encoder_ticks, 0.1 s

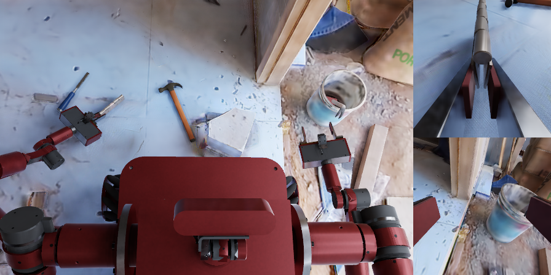R joints 72 -68 -84 -117 16 32 -8, 389 -416 261, 93 1 -37, 11 -96 25, 92. L joints 47 43 18 -68 -59 -25 -4, 507 414 37, 60 -58 -55, -71 -71 -2, 11. Camera 21 61 1479, 26 -6 -96, -1 -100 6
2866,1273,1097,711,2229,2408,1956,92,2582,2540,2250,1271,1375,1761,2005,11

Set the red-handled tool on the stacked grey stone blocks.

2863,1271,1095,714,2227,2403,1956,92,2512,2513,2241,1220,1314,1867,2029,0
